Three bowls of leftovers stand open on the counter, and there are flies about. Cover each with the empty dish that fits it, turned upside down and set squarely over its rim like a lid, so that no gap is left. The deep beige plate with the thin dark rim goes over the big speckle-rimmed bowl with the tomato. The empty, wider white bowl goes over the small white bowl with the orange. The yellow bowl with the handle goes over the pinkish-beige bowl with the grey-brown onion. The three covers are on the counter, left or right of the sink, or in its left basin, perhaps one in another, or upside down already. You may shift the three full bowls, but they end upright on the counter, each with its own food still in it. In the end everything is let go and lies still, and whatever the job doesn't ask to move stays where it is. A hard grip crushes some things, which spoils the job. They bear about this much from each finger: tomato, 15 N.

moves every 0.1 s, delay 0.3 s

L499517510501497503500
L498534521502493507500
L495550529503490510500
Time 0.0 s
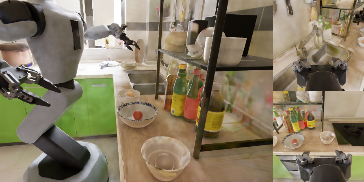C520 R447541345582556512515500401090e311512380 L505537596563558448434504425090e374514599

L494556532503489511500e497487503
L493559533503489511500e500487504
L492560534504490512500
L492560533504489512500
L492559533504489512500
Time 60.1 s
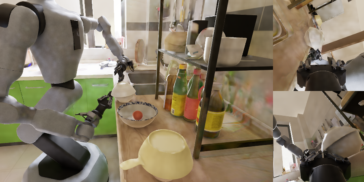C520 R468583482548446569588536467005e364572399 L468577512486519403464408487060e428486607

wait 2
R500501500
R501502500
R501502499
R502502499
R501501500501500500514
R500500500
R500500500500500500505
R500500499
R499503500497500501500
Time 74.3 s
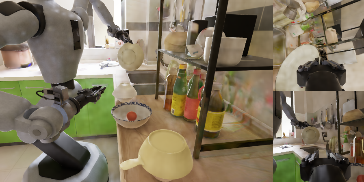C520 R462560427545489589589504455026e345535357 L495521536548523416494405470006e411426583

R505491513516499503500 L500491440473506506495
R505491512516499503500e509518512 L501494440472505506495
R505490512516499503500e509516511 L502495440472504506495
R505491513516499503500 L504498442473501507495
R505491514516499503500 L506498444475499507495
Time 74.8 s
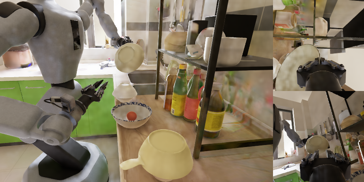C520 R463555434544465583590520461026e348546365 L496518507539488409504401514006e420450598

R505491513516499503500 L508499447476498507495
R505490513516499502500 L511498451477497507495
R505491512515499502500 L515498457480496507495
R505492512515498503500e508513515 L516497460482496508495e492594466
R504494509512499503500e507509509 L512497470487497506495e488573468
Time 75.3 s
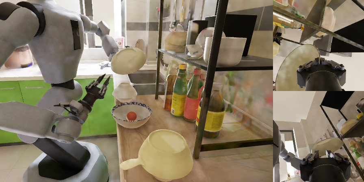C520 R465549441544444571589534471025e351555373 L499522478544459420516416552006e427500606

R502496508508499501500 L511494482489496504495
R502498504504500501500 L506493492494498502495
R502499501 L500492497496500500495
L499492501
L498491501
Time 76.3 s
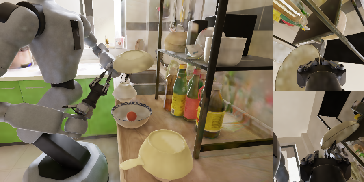C520 R467546447545432558589542481025e354561381 L506523461554448433521432570006e425538592

L500498500
hold
hold
hold
hold
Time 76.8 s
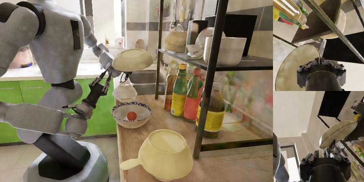C520 R467546447545432558589542481025e353561381 L506522461554447434521432571006e425538592

R503493505499501501500 L501498501498500501495
R505486510498503502500 L501496502496500502495
R504478516498504502500 L501495502495500503495
R505475518498504502500 L501495502494500503495
R504472518498504502500 L500495502494500503495e488514492
R504473518497504502500 L501496502494500503495e485515491
R504475516498503502500 L501498503495500503495
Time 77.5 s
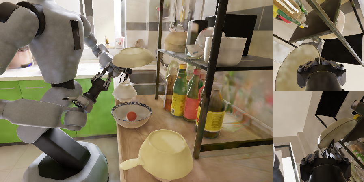C520 R470540451551436557585546475026e351560381 L506520462555445437523437575006e425540591

R505477513499503501500 L501499502497500502495
R505482509
R505485506 Le490507496
R506487504 Le488508495
R505488503 L500502500
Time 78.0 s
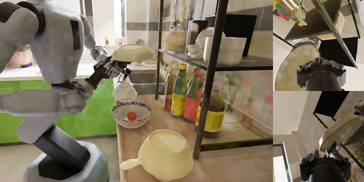C520 R474529458558440556581548467026e349559381 L506517463557442442525444579006e421545588

R504491503
R503493502
R502495502
R501498501 Le491506496
Le492505497
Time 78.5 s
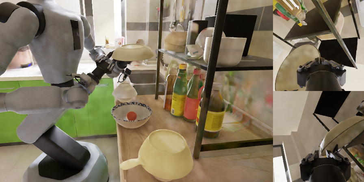C520 R477524459558440556581548467026e351560382 L506518463557442442525445580006e419546587

hold
hold
hold
hold
hold
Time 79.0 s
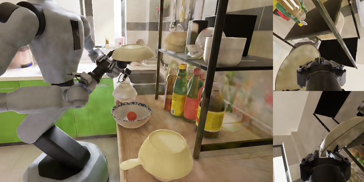C520 R477523460557440556582548467026e352561382 L506518463557442442525445580006e417548586

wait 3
R499499501
R498498501
R498498500500500501474
R499499500500500501474
R500500500500500500484
R500500499500500500493
R500500499500500500493
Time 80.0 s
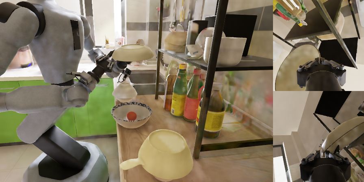C520 R477522460557440556582548468012e351560382 L506518462557442442525445579006e417548586

R500500499500500500493
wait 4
L501500501500500500514
hold
hold
L500500500500500500492
L500500500500500500490
L500500500500500500493
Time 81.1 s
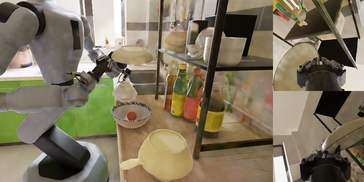C520 R477522460557440556582548468007e351560381 L506518463557442442525445580018e417548586

hold
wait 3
L501499501500499500506
L501499501500499500506
hold
hold
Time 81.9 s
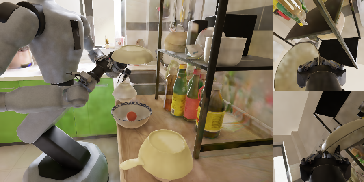C520 R477522460557440556582548468007e351560381 L506518462557442441526445579010e417548586

hold
hold
L500501500500500500505
L500501500500500500505
hold
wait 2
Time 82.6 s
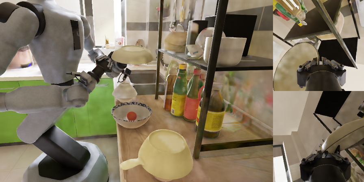C520 R477522460557440556582548468007e351560381 L506517463557442442525445580019e417548586

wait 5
L499500500500500500515
L500500500500500500515
L500500499500501500510
hold
hold
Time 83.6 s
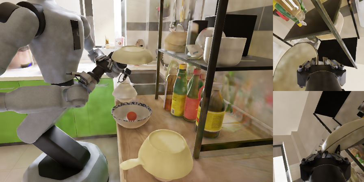C520 R477523460557440556581548468007e351560381 L506517463558442442524445580029e417548586

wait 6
L498506502502499503500
L496512505505499505500
L492515506506500506500
L492516508507500507500e482486513
R500502499 L490516511510501503500e482478517
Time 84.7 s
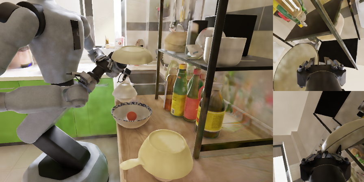C520 R477523460557440556581548468007e351560381 L506519463559445441526444579035e416546588

R500503498 L489515517512502499500
R501513492498502500494 L485516521517506492500
R501521486497503499494 L480516524521510486500
R501530482496504499494 L477522524523510484505
R501535479496505499494 L473526520523510484505e515436517
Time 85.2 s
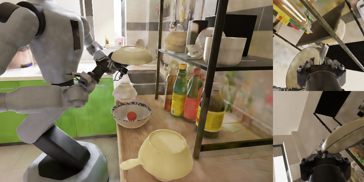C520 R477523459557440556582548467007e351560381 L501528469559458431530432566035e412532598

R502538477495505500494 L469529516523511485508e521437510
R502538477495505500494 L468530515523511485506
R501537476495505499494e494501507 L467530514523511484508
R501538477496505499494e495503509 L466531514523512484506
R502537476496506499494 L464532514524512485508
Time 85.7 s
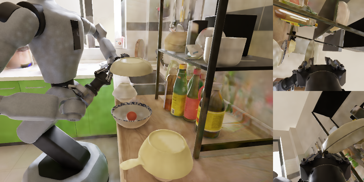C520 R476538450559443557580543459007e349558380 L487539480533477408514405529042e422497607

R502537476496505500494 L464532515524512485506
R502536476496505500494 L465527514521511485508
R502536477496505499494e501507513 L467526514520510486505
R502532482497504499494e502510516 L474520510516508490505
R503529486498504500494 L481513506511506493500
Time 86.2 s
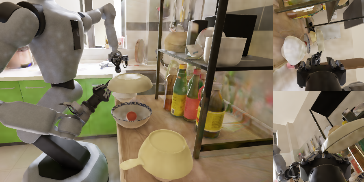C520 R476555439562446556578537449007e348559382 L471555489510511401484402488054e443463598

R503523491 L489506503505503496500
R502520495 L495500500
R502515497
R502512498
R501506498
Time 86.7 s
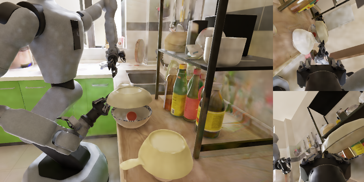C520 R477569432564447556576534444007e350562387 L462563493503530405467410471059e447451591

R500502499
hold
hold
hold
R499506498500500499494
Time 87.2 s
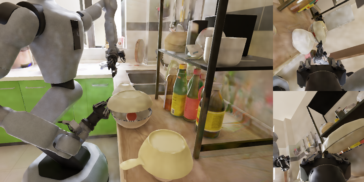C520 R477572432565448556576534444007e352564388 L462563493503530405467410471059e447451591

R498511496
R500515495499500499494
R500516495
R501515496
R501514497
R502512498
R503511498
